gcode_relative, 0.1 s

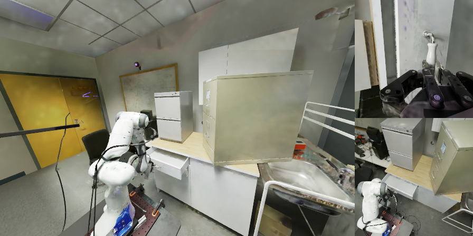R 433 184 -84, 90 1 -44, -44 -3 -90, 12. Camera -168 -561 658, 80 55 -24, 55 -83 -6

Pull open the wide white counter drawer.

G91 G1 X0.8 Y0.3 Z0.0 A0.0 B0.0 C0.0 S0.0
